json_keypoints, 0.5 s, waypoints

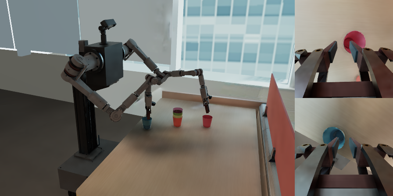R 400 -7 119, -6 13 -99, 50 -86 -14, 27. L 795 271 115, 28 -13 -95, 1 -99 14, 33. Base. Head 0 56. Camera 1039 -1656 911, -34 87 -34, 93 36 0
{"right": {"points": [406.7, -22.2, 238.2, 388.4, 13.1, 122.5, 411.7, -27.2, 116.1]}, "left": {"points": [761.4, 287.2, 229.3, 795.4, 245.0, 119.0, 795.1, 297.3, 111.6]}, "base": [0.0, 0.0, 0.000], "head": [0.000, 0.977]}

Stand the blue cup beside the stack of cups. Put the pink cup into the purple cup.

{"right": {"points": [404.6, -20.9, 208.8, 385.6, 14.5, 93.2, 409.3, -26.4, 86.6]}, "left": {"points": [768.1, 285.1, 200.3, 801.8, 245.6, 89.6, 801.5, 292.6, 82.9]}, "head": [0.000, 0.974]}
